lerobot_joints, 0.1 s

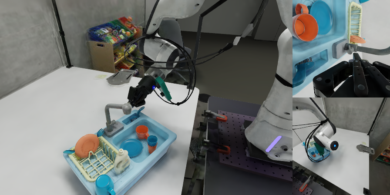R joints 11 35 -28 -129 97 109 -64, 547 31 188, 40 77 -49, 24 44 87, 0. Camera 289 549 640, 26 -78 -57, -95 -32 0
{"j1.pos": 10.7, "j2.pos": 35.1, "j3.pos": -27.6, "j4.pos": -128.8, "j5.pos": 96.9, "j6.pos": 109.0, "j7.pos": -63.8, "grip.pos": 0}

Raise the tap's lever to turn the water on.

{"j1.pos": 11.2, "j2.pos": 41.2, "j3.pos": -24.6, "j4.pos": -125.4, "j5.pos": 101.2, "j6.pos": 109.9, "j7.pos": -66.6, "grip.pos": 0}
